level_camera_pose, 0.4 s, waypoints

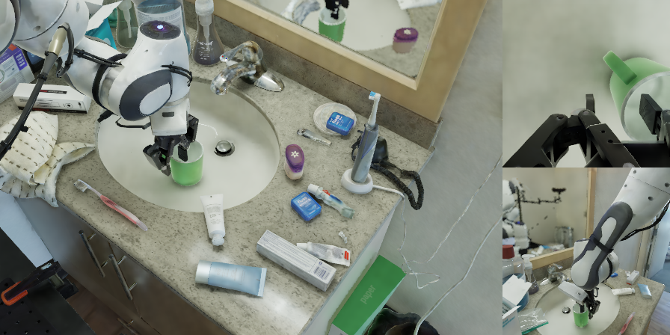R -167 925 712, -4 100 -6, 62 8 78, 50. Camera 874, 0 80 60, 100 0 0
R458731428496600494562508578050

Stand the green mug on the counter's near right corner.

R458732428496600495562507578050
